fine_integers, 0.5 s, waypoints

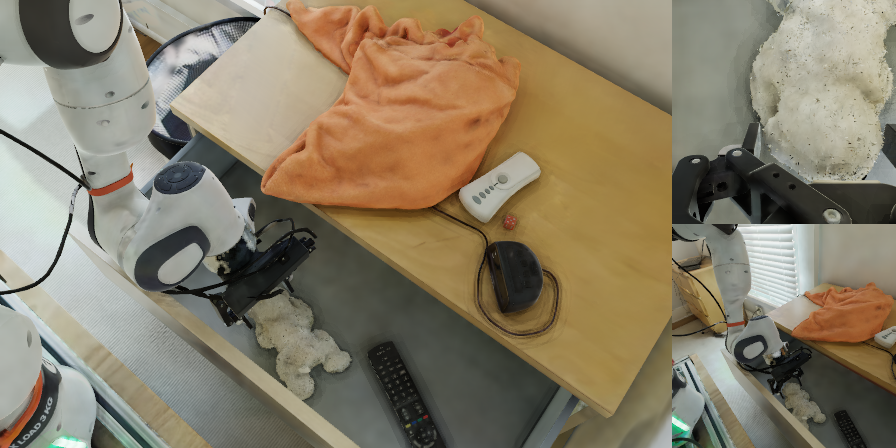R 341 -68 -201, 2 -36 -93, -99 12 -7, 88. Camera 131 -400 912, 33 28 -90, 65 -76 0
34102,-6764,-20053,19010,-21643,4274,8780

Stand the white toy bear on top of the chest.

34187,-6525,-20491,19211,-21702,4231,8780
